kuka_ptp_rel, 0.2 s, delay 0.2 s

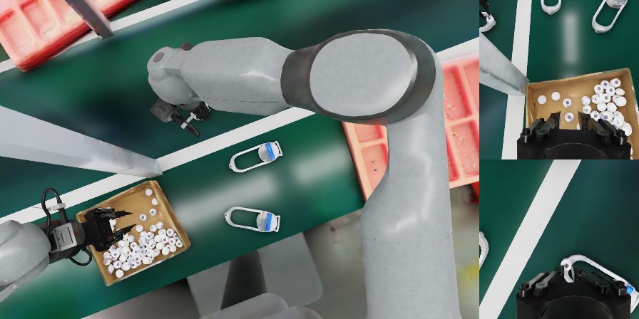R joints 38 75 -105 76 36 -17 -52, 521 -64 38, 0 0 -100, 86 50 0, 14. L joints -65 -37 128 -121 -52 22 26, 314 182 107, 0 -34 -94, -100 0 0, 29. Camera 280 -111 871, 10 -2 -99, -35 -94 -2

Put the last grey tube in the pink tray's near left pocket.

R: PTP_REL {A1 -0.64, A2 -0.61, A3 1.07, A4 -0.15, A5 -0.70, A6 -0.15, A7 -0.63}
R: GRIP(6.9)
L: GRIP(29.4)
